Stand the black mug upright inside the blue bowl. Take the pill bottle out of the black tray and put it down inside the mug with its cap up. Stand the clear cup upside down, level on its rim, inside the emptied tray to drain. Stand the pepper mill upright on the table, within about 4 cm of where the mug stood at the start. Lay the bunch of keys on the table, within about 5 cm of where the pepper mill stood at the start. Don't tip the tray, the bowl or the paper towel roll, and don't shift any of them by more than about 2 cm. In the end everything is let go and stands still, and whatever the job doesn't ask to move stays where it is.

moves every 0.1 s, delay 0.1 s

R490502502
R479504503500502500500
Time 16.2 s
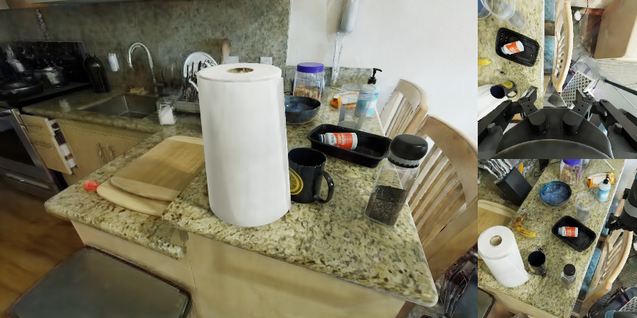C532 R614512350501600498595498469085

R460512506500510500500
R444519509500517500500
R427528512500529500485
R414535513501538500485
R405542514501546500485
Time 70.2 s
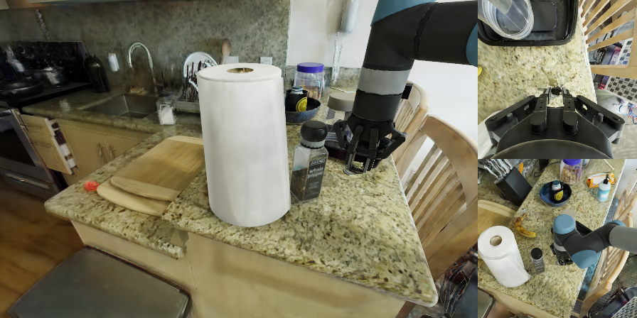C532 R562570349500600499578499437024

R524518433
R517521449
R511524464
R506525478
R503525487
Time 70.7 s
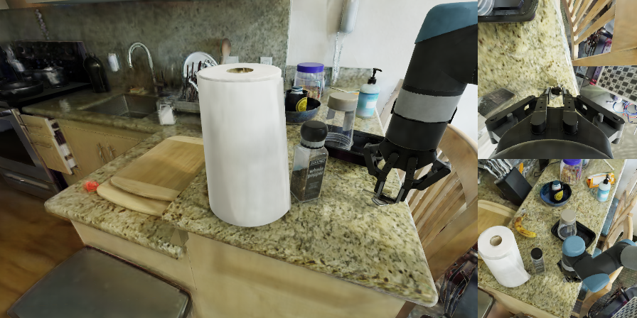C532 R568577333500600499578500437024

R502521493
R501517496
R501511497
R500507497
R500504498
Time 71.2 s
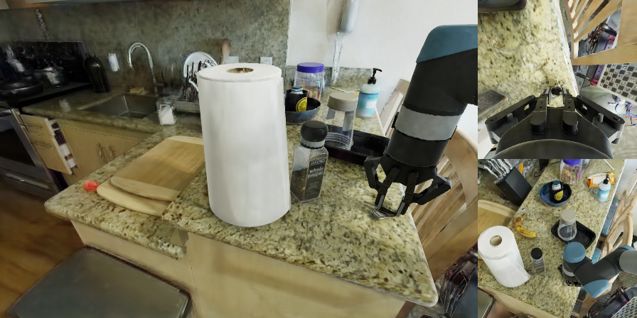C532 R569581332500600499578500437024

R500503498
R501502498
R501501497
R501501497
R501501498
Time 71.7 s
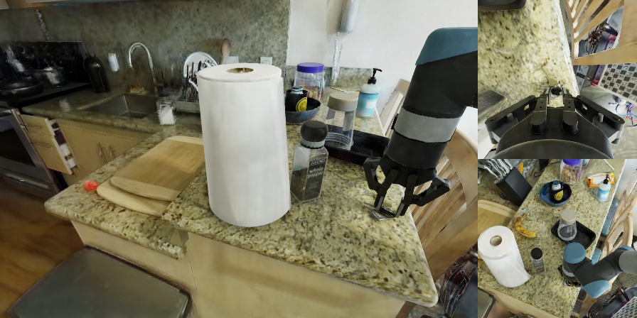C532 R569582332500600500578500437024

hold
hold
hold
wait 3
R500499500501500500520
R500499500501500500520
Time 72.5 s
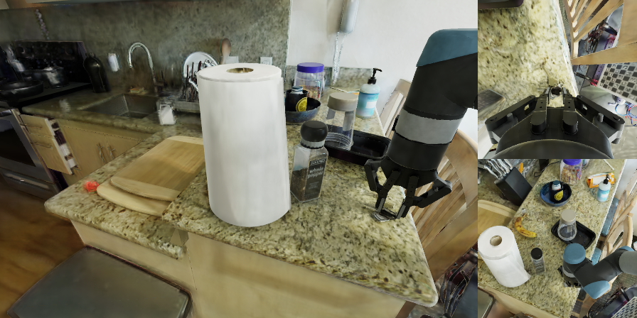C532 R569582331500600499578500437024

R500488500501500500520
R499476501501500500520
R499454501500500500517
R499435501
R499416501
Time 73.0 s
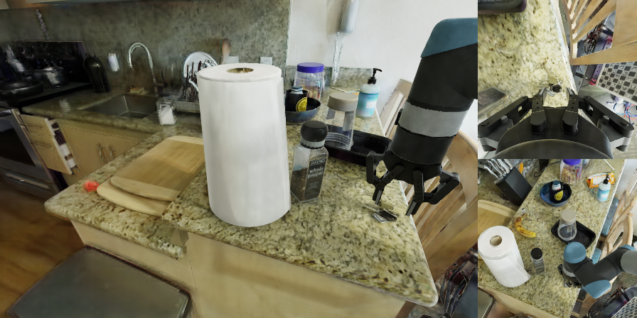C532 R569575331500600500578500438044

R499403501
R499404501
R499409500
R500427500
R500442500
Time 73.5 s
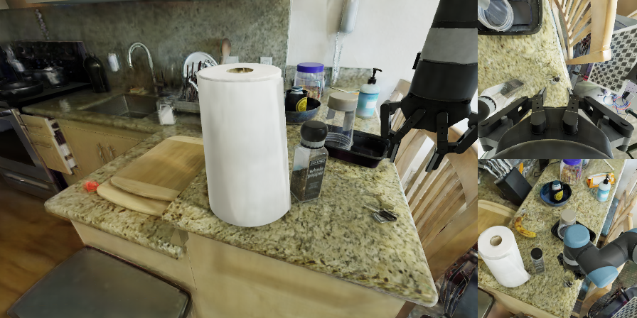C532 R569547331500600499578499438044

R499461500
R499476501
R499486501
R499492501
R499495501
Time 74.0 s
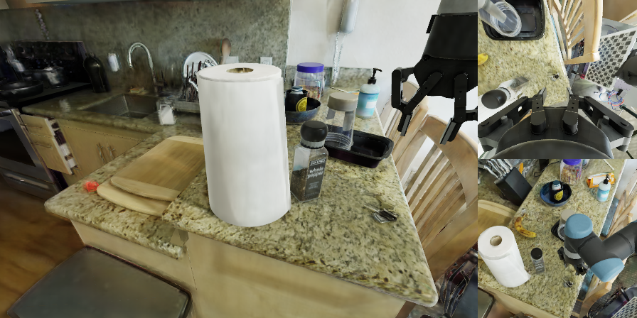C532 R569540331500600499578499438044

R499497502
R499497502
R499498501
hold
hold
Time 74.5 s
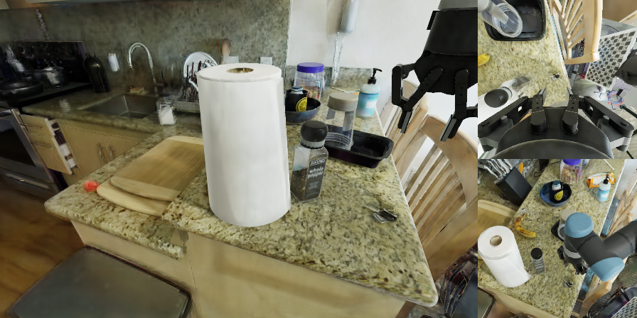C532 R569539331500600500578500438044

hold
hold
hold
hold
hold
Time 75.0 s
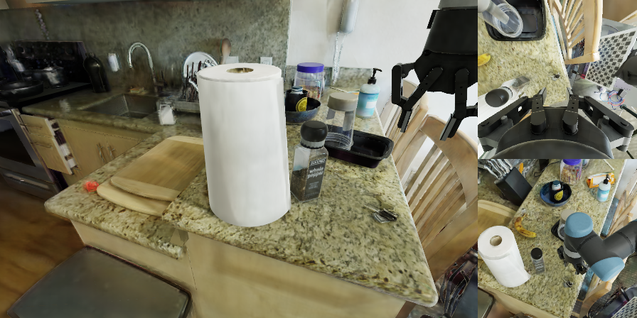C532 R569539331500600500578500438044

hold
hold
hold
hold
hold
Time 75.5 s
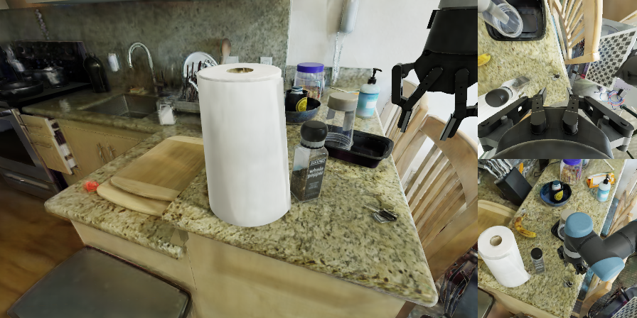C532 R569539331500600500578500438044

hold
hold
hold
hold
hold
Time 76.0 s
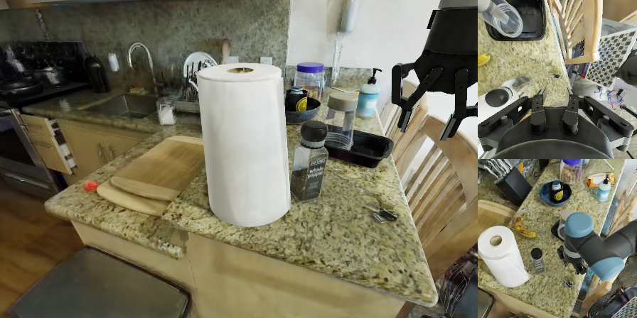C532 R569539331500600500578500438044

done
